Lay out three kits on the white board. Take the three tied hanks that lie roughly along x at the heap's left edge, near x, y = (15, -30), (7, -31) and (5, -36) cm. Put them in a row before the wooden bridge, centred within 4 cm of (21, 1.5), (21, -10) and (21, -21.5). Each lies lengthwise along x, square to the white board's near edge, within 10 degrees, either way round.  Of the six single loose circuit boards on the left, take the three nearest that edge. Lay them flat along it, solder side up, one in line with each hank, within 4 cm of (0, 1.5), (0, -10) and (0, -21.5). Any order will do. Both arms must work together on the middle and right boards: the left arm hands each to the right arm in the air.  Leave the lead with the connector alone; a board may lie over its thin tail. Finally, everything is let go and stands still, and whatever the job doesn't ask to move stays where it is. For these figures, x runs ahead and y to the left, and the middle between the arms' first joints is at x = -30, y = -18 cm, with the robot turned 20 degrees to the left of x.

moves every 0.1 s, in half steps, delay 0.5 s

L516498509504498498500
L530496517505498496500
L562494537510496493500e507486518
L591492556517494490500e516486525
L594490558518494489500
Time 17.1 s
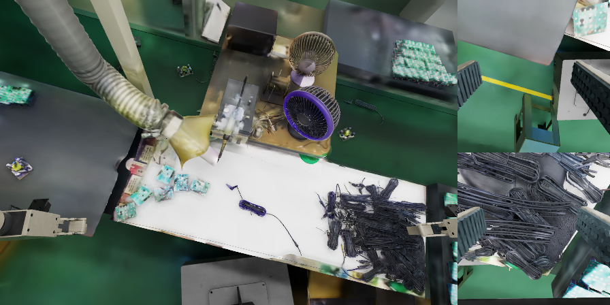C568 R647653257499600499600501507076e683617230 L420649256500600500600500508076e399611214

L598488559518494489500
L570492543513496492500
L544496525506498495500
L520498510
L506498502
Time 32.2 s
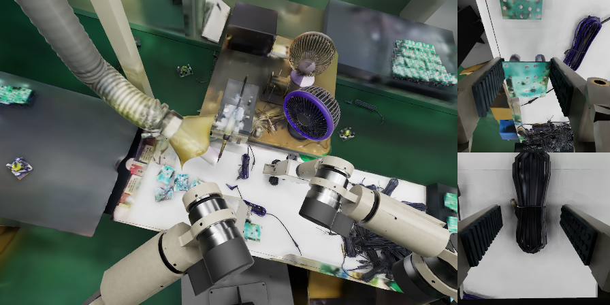C568 R554673300494597523597511479053e608598242 L527659258536593491524500597041e459614223

R500484497
R500470493
R501454486498506503500
R501444478496512505500
R497458465493528510500
R493476452488542513500
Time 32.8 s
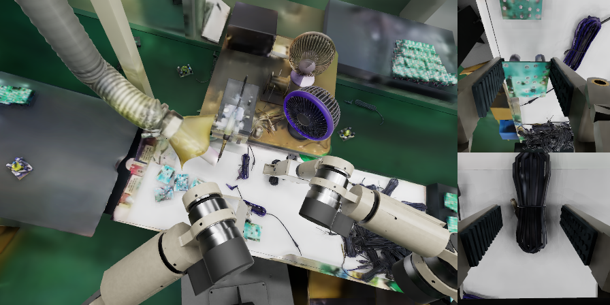C568 R554672300494597523597511479053e609598243 L527659257536593491524500597041e459614223

R492482441484554518500
R489480434482562521500
R488480433480564523500
R488480433480564523500
R489482432480562523500
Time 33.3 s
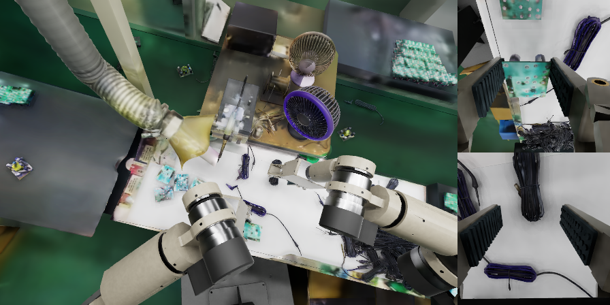C568 R553661292492598518590515458053e613598245 L527659257536593491524500597041e459614223

R489482432482564521500
R486482432482564521500
R482482431480562523500
R469490439482558521500
R457496445484554518500
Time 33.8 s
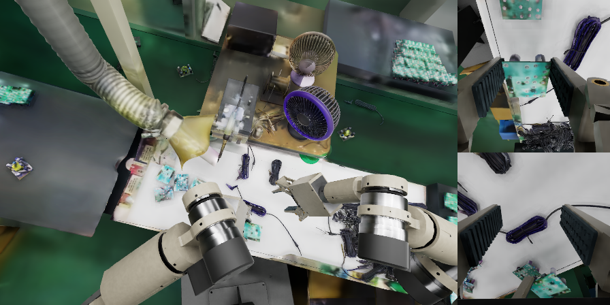C568 R550656273480598509544517412053e616608241 L527659257536593491524500597041e458614223

R463500459488536513500e500512487
R474502475493520510500e513498510
R491502496499510502500
hold
hold
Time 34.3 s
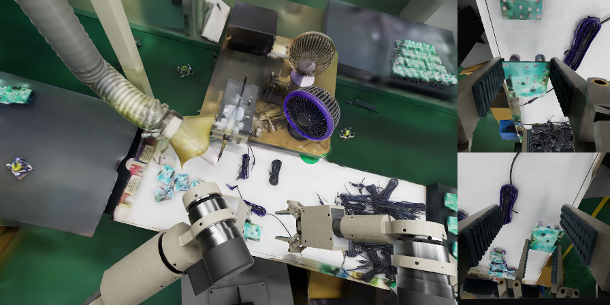C568 R544652257466594509485504401053e615618232 L527659257536593491524500597041e459614223

hold
hold
R492510501
R483518502
R476526505
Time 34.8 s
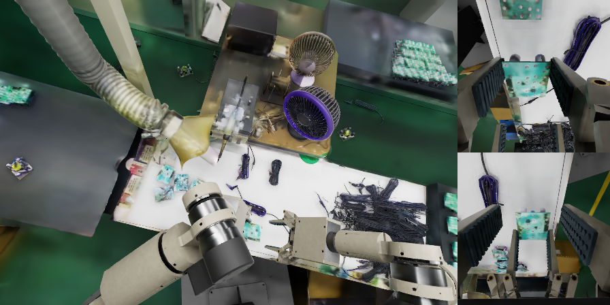C568 R540653254464593509476500403053e615620230 L527659257536593491524500597041e458614223

R470532507e507488518
R478526503e512484524
R492516507
R495508504500500500460
R499502502500500500460
R500500500500500500460
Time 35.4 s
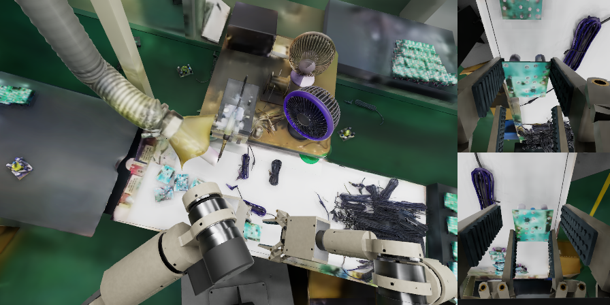C568 R534658254463593508476499403053e615619230 L527659257536593491524500597041e458614223

R500500500500500500460
R500500500500500500460
R500500500500500500460
hold
hold
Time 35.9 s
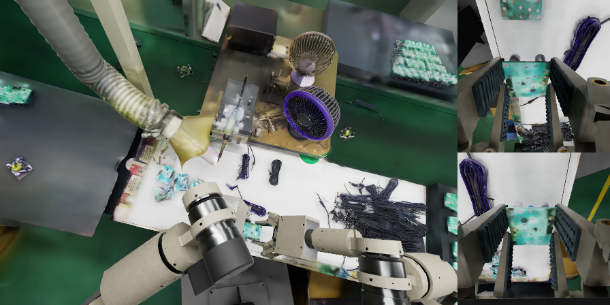C568 R533660255463593509476500403041e616618232 L527659257536593491524500597041e458614223

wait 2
L500500500500500500514
L500500500500500500511
L500500500500500500510
Re506494509 Le486494509
Re508490513 L485494504e472492514
L467488510
R511504496 L442480517500496500500
R523510490 L420476522500494500500
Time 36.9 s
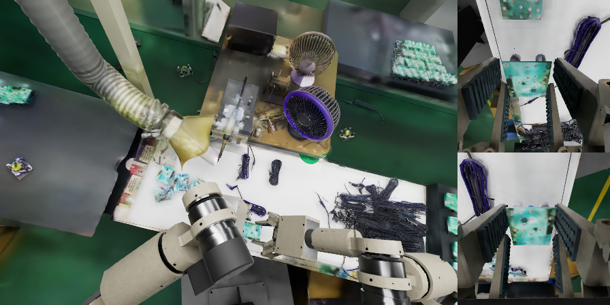C568 R533660255464593509476500403041e616618233 L527659257536593491524500597050e457614223

R542528484 L399490534500484500500e416504509
R554544478e564532495 L385504543500474500500e406512499
R540550483e555526497 L376510544500472500500
R524552491 L379510541500472500500
R512538494 L379508544500472500500
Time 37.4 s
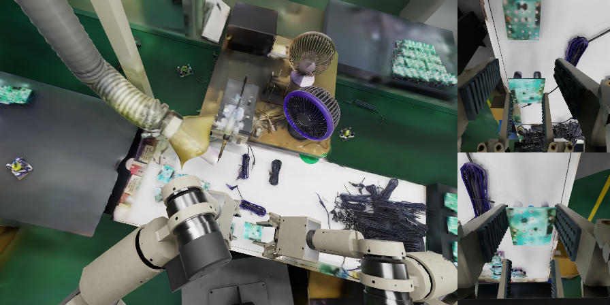C568 R536661254463593509476500403041e619619233 L515656260536593492522500598050e448613225

R505522496 L379508544500472500500
R501510496500500500515 L387506540500474500500
R500502497500500500515 L397506537500476500500
R500500497498500499514 L428504526500482500500
L458502516500490500500
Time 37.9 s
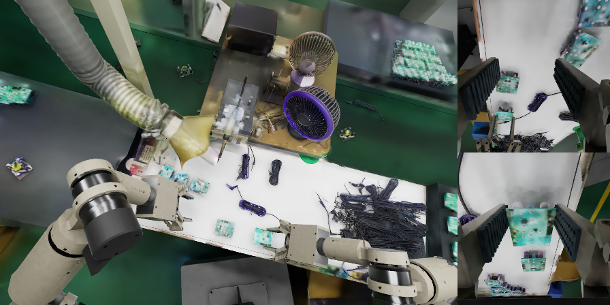C568 R544672251463593509476500403041e629625230 L482657272537593501497500600050e428616223

L482500507
L496498502
hold
hold
L502498501
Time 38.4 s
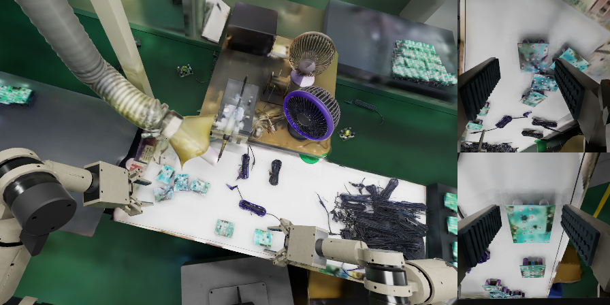C568 R544673251464593509476500403055e629626230 L459659280536593508478500598050e416615220

hold
hold
hold
hold
R506486499
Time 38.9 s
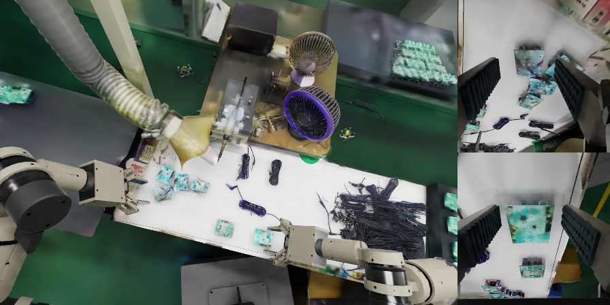C568 R544673251464593509476500403055e630626230 L459659281536593508478500598050e415615220

R512470497
R525456496501492498493
R536448495501486498494
R551466496505466494495
R564488495508448489500
R576494495510440487500
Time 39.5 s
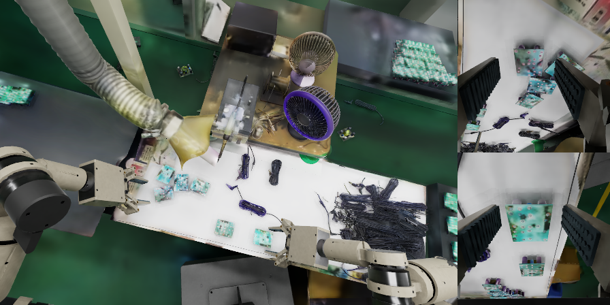C568 R546670250464593509476500403055e631625232 L459659281536593508478500598050e415615220

R585494494509432484500
R589496495509430484500
R588496496509430484500e538486513
R586494495509430484500e531490509
R584494491509430484500
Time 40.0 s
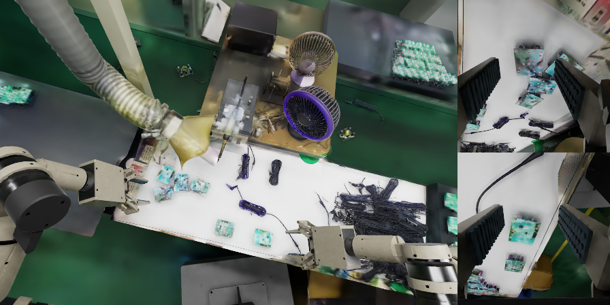C568 R561663248470595501514505401050e638620238 L459659281536593508478500598050e415615220

R588496494509430484500
R589496495509430484500
R584496496509436484500e526506492
R576496495508440486500e522512487
R548498493505458494500
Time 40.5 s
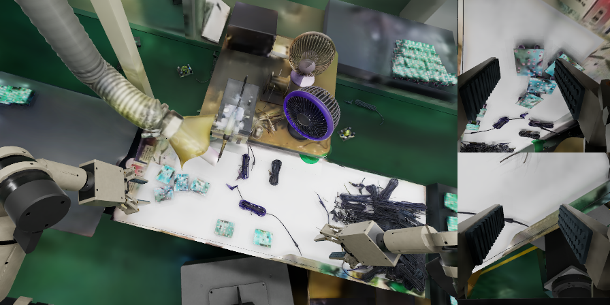C568 R585662246487599494575506434050e649616243 L459659281536593508478500598050e415615220

R531498499504476495500
R514500498502488497500
hold
hold
hold
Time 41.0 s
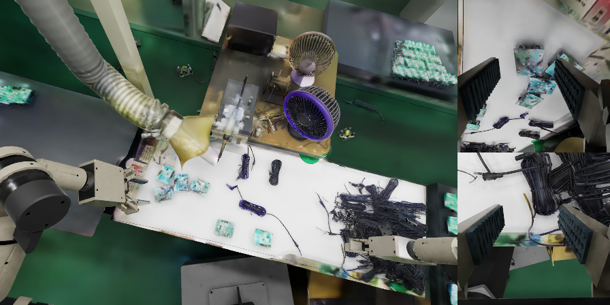C568 R605661245502600499599498485050e656614243 L459659281536593508478500598050e415615220

hold
R501506496 L504506501
R502514494 L506514502
R503530490 L512532501
R504542485 L516544502
R504544488e506532469 L516544502
R504542495e504532468 L516542502
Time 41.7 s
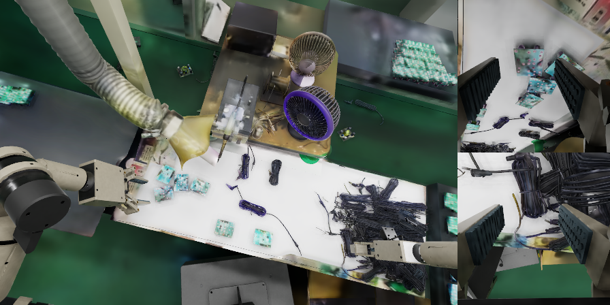C568 R607661244503600500599497490050e659615242 L459659281536593509478500598050e415616220

R501536496 L514536501
R501530498 L512528501
R501520498 L507518500
R501510498 L506512499
R500504500498500499483e494512488 L503506500500500500460
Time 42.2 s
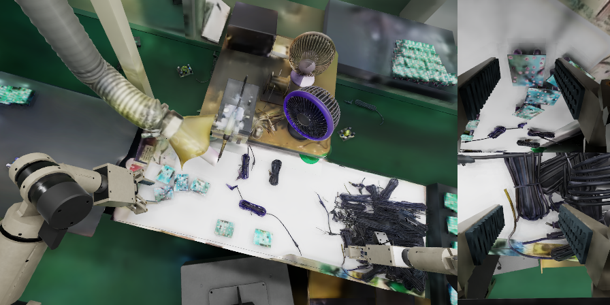C568 R608671242503600501599497490050e661620237 L463669282536593509478500597050e417618218

R500502500498500499483e494510491 L500502500500500500460
R498500499499500502489 L500500500500500500460
L501500498500500500460
L500500500500500500460
hold
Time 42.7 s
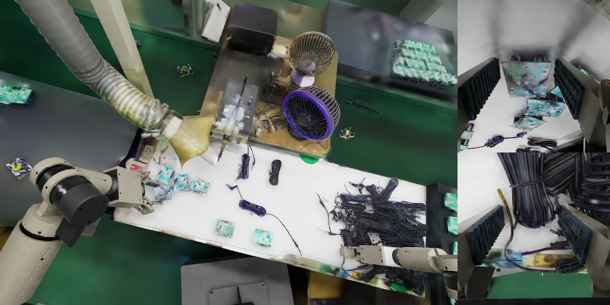C568 R608675242504600500599496490045e662623234 L464674282536593508478500597042e419620217

R500484500500500500506 L500484500
R500468500 L500468500
R488454519 L520454493
R479446537 L539444485
R478460539 L540460487
R480476533 L533478490
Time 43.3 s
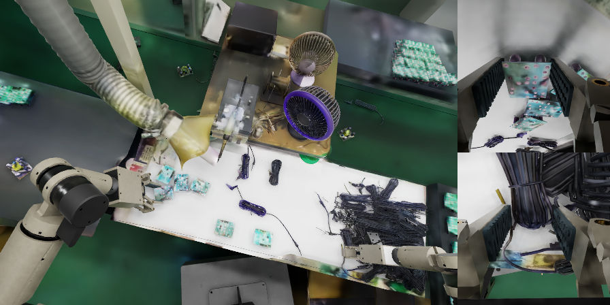C568 R608674242504600499599496490037e660622235 L464673282536593508478500598041e419620218

R491490518 L518490493
R499498504 L506496499
hold
hold
hold
